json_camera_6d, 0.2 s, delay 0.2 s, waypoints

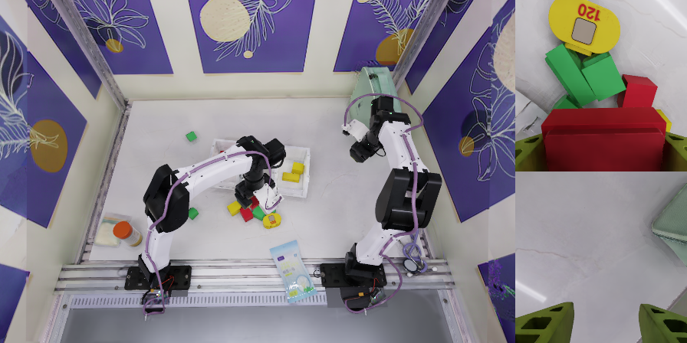R 360 -69 975, 5 23 97, 74 -67 12, 40. L -6 87 926, 4 58 81, -78 53 -34, 63. Camera 946, -1 -50 -86
{"right": {"position": [0.360, -0.069, 0.975], "rotation": [-0.675, -0.708, 0.206, 0.736, -0.667, 0.120], "gripper": 0.040}, "left": {"position": [-0.006, 0.087, 0.926], "rotation": [0.628, 0.619, -0.471, -0.777, 0.531, -0.339], "gripper": 0.063}}

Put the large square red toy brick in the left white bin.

{"right": {"position": [0.359, -0.069, 0.975], "rotation": [-0.684, -0.701, 0.201, 0.728, -0.676, 0.115], "gripper": 0.040}, "left": {"position": [-0.086, -0.031, 0.939], "rotation": [0.955, 0.261, -0.144, -0.298, 0.861, -0.412], "gripper": 0.050}}
